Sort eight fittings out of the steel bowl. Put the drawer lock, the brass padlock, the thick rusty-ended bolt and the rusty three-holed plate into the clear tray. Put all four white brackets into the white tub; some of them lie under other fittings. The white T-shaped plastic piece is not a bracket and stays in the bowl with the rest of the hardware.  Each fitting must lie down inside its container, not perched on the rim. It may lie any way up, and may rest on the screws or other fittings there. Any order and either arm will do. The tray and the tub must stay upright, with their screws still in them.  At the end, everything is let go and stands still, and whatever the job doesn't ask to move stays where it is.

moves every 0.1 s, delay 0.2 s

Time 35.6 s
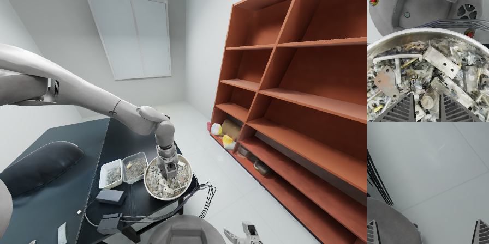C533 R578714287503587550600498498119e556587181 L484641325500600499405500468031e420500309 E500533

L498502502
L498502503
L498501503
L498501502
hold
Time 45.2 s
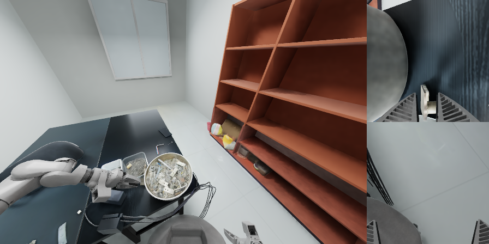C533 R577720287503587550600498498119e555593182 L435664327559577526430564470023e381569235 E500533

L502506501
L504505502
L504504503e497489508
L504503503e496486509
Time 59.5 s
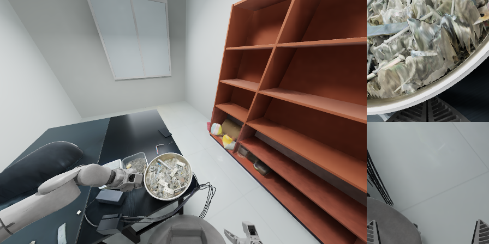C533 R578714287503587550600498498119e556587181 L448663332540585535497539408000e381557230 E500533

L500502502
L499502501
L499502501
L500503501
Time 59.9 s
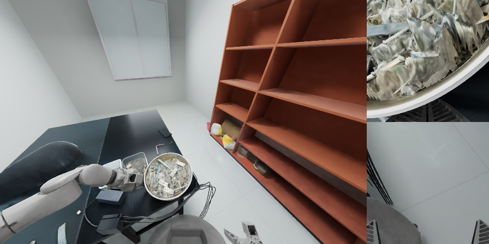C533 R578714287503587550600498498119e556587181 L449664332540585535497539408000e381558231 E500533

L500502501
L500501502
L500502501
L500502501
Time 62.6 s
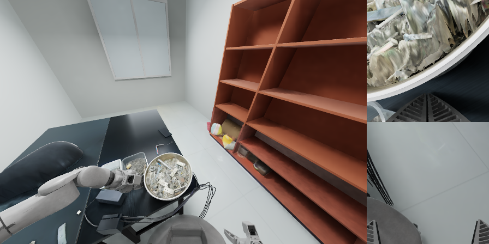C533 R578714287503587550600498498119e556587181 L445666332539585535497539408000e381557230 E500533

L498499498
L498499498
L499500497
L499500497
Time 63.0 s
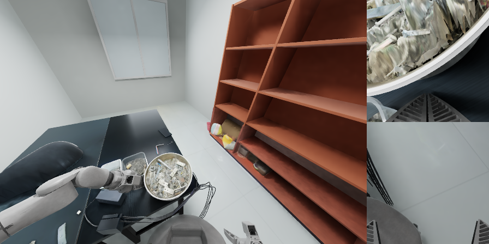C533 R578714287503587550600498498119e556587181 L445666331539585535497539408000e381557229 E500533

L498500498
L498500498
L498500498
L499500498
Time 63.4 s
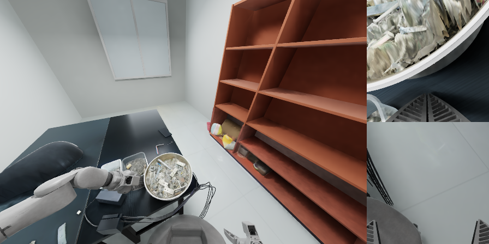C533 R578714287503587550600498498119e556587181 L444666331539585535497539408000e381557229 E500533

L498499498
L498499498
L499500497
L499500497
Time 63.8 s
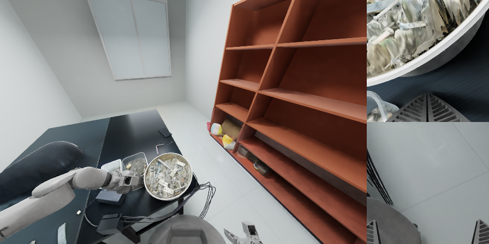C533 R578714287503587550600498498119e556587181 L443666330539585535497539408000e381556228 E500533

L498500497
L498500497
L498500497
L498500497
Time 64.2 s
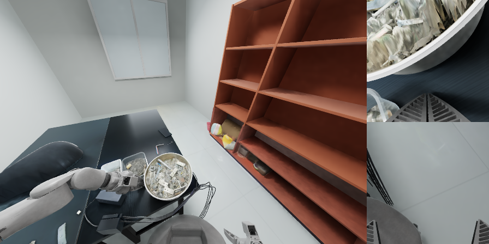C533 R578714287503587550600498498119e556587181 L442666330539585535497539408000e381556227 E500533

L498500497
L498500497
L498500497
L498501497
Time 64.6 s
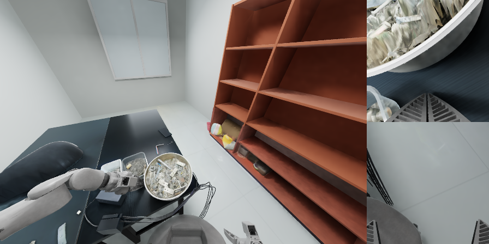C533 R578714287503587550600498498119e556587181 L441665330540585535497539408000e381556227 E500533

L498501497
L498501497
L500500500
L500500500
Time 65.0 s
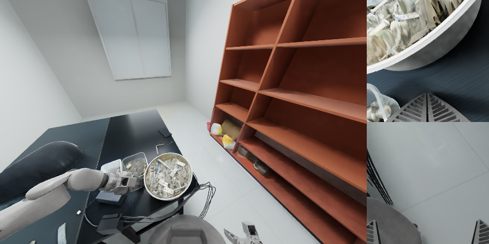C533 R578714287503587550600498498119e556587181 L441665329540585535497539408000e381556226 E500533

hold
hold
hold
L500496497
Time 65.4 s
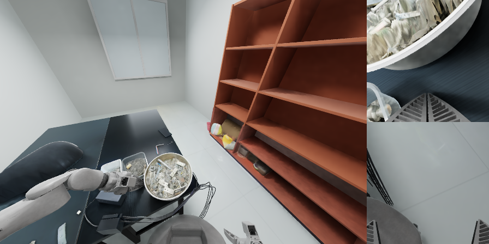C533 R578714287503587550600498498119e556587181 L440665329540585535497539408000e381556226 E500533

L500492495
L498483491
L496478486
L495475481
L495474479
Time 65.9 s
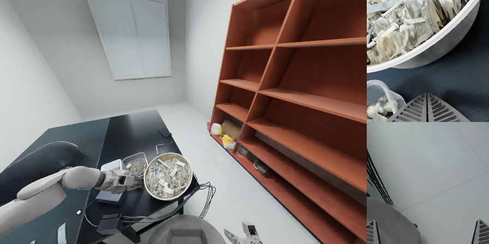C533 R578714287503587550600498498119e556587181 L438660328539585536497540408000e381554223 E500533

L496480482
L498486486
L501493492
L503498496
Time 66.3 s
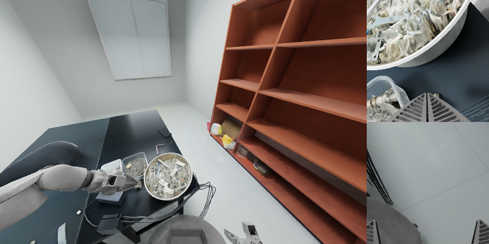C533 R578714287503587550600498498119e556587181 L435651323539585535497539408000e381551214 E500533

L503499498
L502499498
L502499499
L502499499
hold
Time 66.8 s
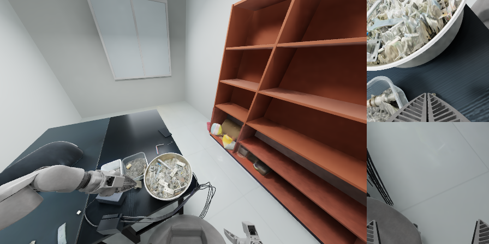C533 R578714287503587550600498498119e556587181 L435650321539585535497539408000e382550212 E500533

L501499500502503503540
L500500500503506505540
L498501501505512511540
L496501502507517517526
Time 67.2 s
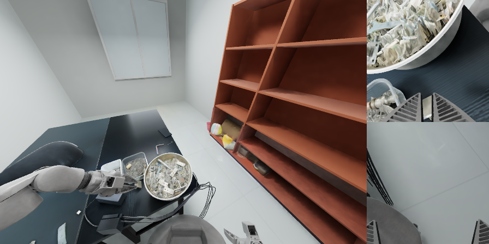C533 R578714287503587550600498498119e556587181 L436650321538585535493540409034e381549213 E500533

L498501502507521519517
L499501501506522520507
L499501501505523521500
L499502501504524520500
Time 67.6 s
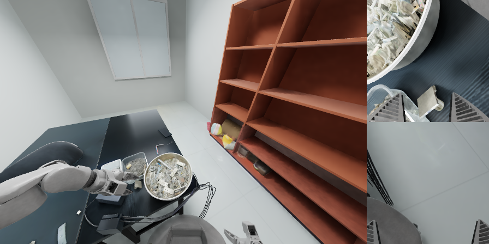C533 R578714287503587550600498498119e556587181 L434650322525590535459543419060e379545218 E500533

L499502501503524520500e495490525
L498502501503524520500e497491526
L499500503502524520500
L499501502501525520500
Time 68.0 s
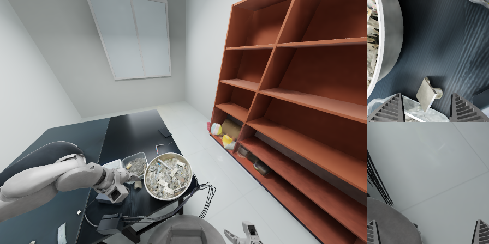C533 R578714287503587550600498498119e556587181 L433651322510593534426530440060e378540228 E500533

L499501502500524520500
L499502501499523519500
L499500502499517514500e503493528
L500500502499511509500e503498518
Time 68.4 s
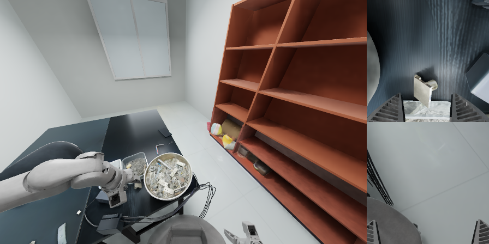C533 R578714287503587550600498498119e556587181 L432652322496594533406507468060e378535240 E500533

L499494510502505504500
L499495508502502502500
L499499503
L499500502
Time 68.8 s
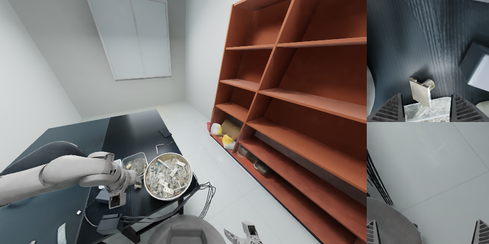C533 R578714287503587550600498498119e556587181 L432652322492594533403500477060e379534246 E500533

hold
hold
L499500502
hold
hold
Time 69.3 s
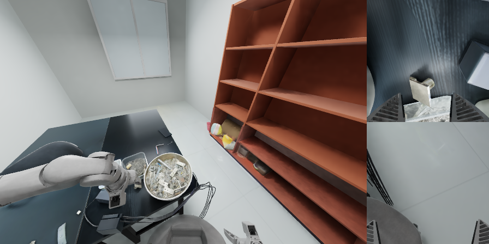C533 R578714287503587550600498498119e556587181 L432652323492594533403500477060e379533247 E500533

L500500501499500499492
L500501501498500499492
L501502501494499498495
L501502503492498497500
L498496514493497498500
